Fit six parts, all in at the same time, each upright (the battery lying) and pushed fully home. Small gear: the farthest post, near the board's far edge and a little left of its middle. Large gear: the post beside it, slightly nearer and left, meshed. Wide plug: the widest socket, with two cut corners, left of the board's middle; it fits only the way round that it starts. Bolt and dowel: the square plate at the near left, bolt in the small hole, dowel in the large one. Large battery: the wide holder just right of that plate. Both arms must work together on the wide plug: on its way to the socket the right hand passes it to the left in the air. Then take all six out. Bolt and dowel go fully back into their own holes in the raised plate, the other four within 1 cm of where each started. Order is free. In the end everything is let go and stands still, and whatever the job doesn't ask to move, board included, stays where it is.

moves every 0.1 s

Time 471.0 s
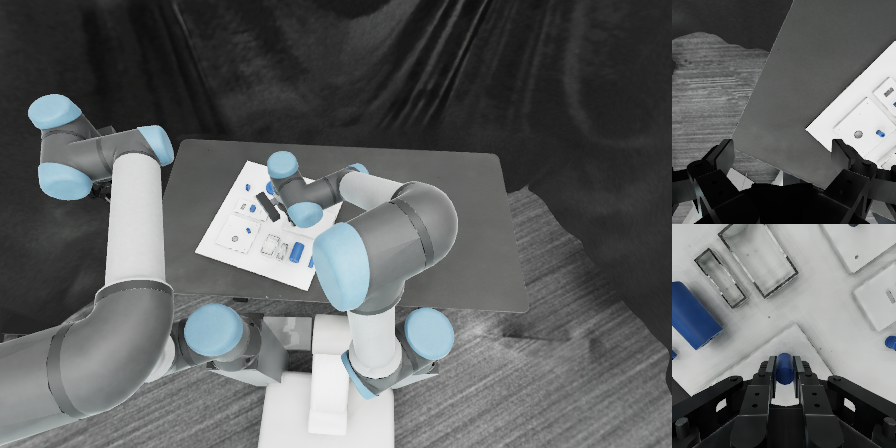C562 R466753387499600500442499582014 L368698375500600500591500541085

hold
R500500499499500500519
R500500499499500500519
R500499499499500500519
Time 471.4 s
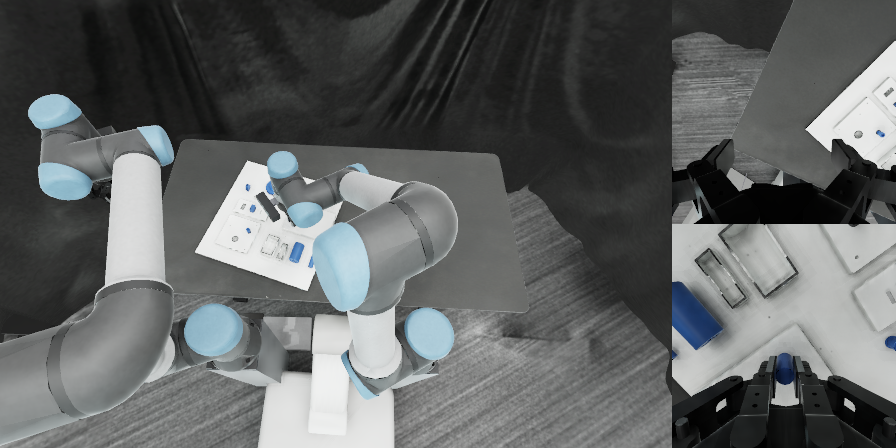C562 R466753387499600500442500582016 L368698375500600500591500541085

R500499499500500500519
R500494501500500500516
R499489502
R498475503
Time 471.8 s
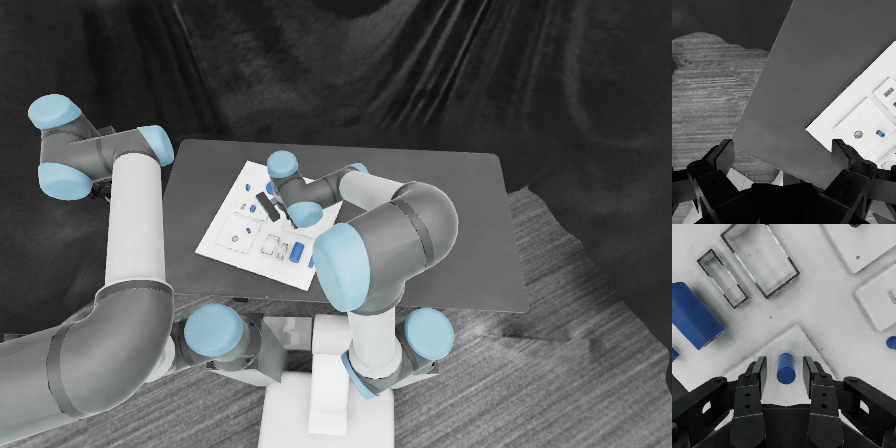C562 R466753387499600499442500582033 L368698375500600500591500541085

R497463505
R491460503500498500500
R485460501501497500500
R463474497501492500500
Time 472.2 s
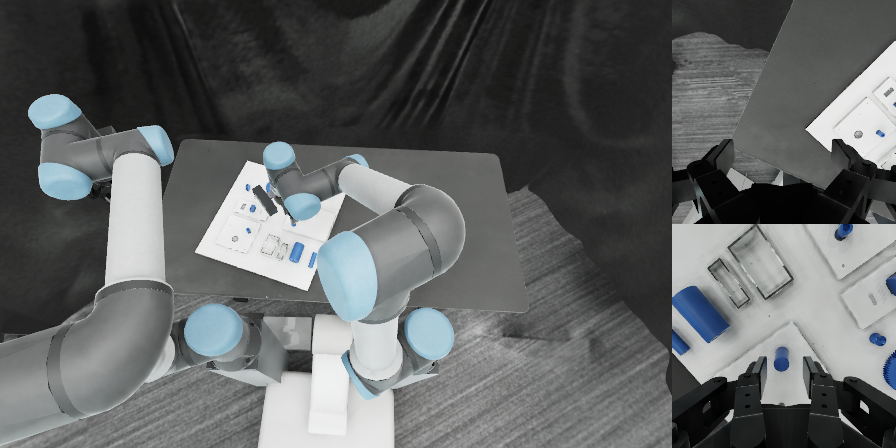C562 R464744387500600499442501581033 L368698375500600500591500541085

R444488493501487500500
R424502489501483500500
R411512486501479500500
R412519486501480500500
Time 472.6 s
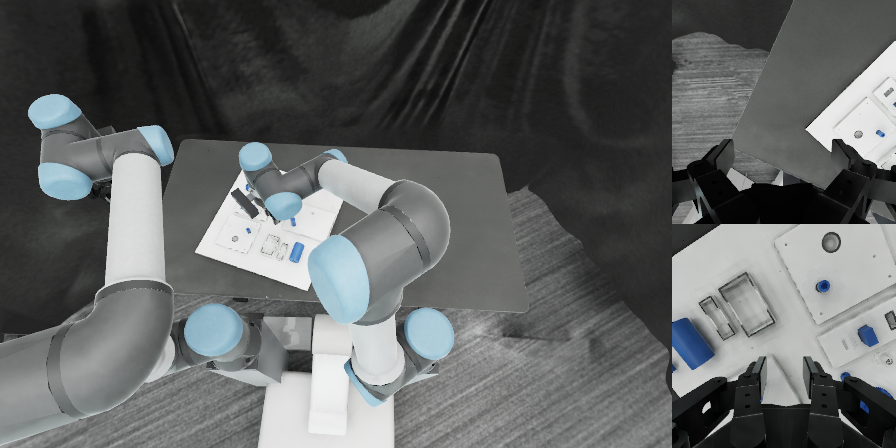C562 R449743385500600499432500573033 L368698375500600500591500541085

R418522486501481500500
R439522490501486500500
R457522493501490500500
R474516496500494500500
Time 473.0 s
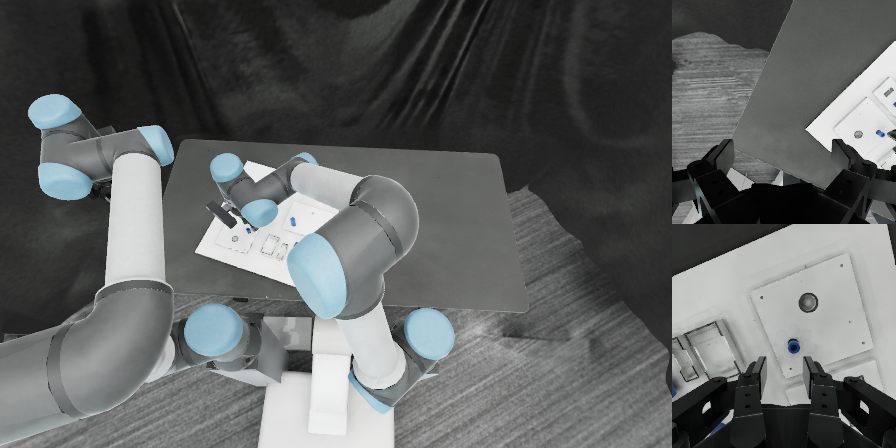C562 R433749381500600500423500564033 L368698375500600500591500541085

R486511498500497500500
R492506500
R496503500
R497501501
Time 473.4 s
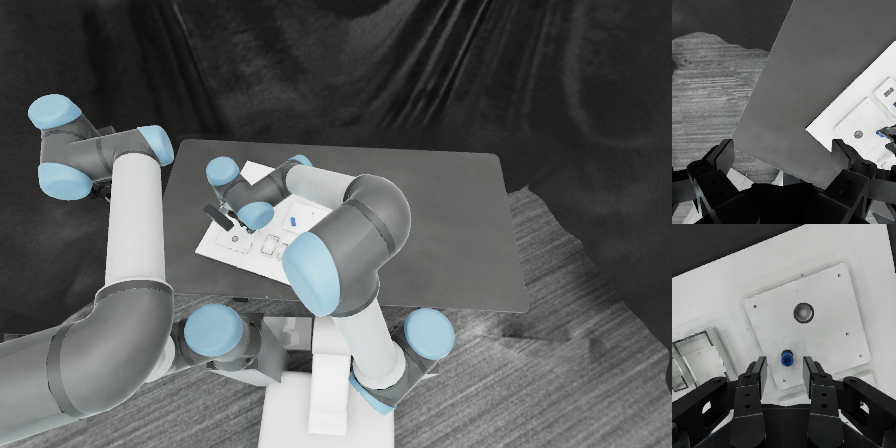C562 R431751381500600499422500563033 L368698375500600500591500541085

R498500501
R498499501
hold
hold
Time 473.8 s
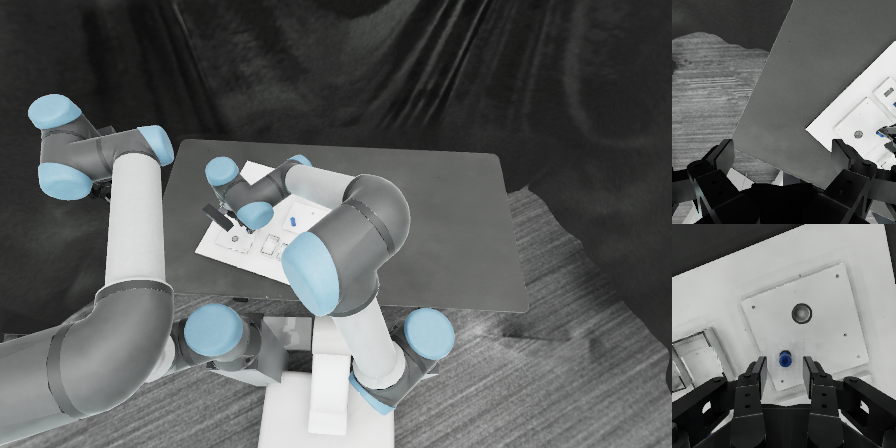C562 R430751381500600500422500563033 L368698375500600500591500541085

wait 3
R500505500
R500510499
R500513499
R501516499
